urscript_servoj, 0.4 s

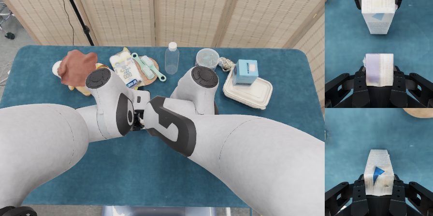R joints 17 18 6 -130 23 151 44, 498 -17 80, -1 23 -97, -100 -6 0, 37. L joints -18 17 2 -136 -30 154 53, 490 96 60, 1 -23 -97, -100 -6 1, 37. Camera 237 -16 835, 37 4 -93, 9 -100 -1
servoj([0.2974, 0.3168, 0.0977, -2.2754, 0.3961, 2.6320, 0.7737]) # right
rq_move(143) # right
servoj([-0.3122, 0.2890, 0.0355, -2.3767, -0.5271, 2.6807, 0.9233]) # left
rq_move(143) # left

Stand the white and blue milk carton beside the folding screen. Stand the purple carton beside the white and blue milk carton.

servoj([0.3000, 0.2960, 0.0929, -2.2793, 0.3764, 2.6168, 0.7903]) # right
rq_move(0) # right
servoj([-0.3145, 0.2644, 0.0410, -2.3849, -0.5147, 2.6687, 0.9085]) # left
rq_move(0) # left
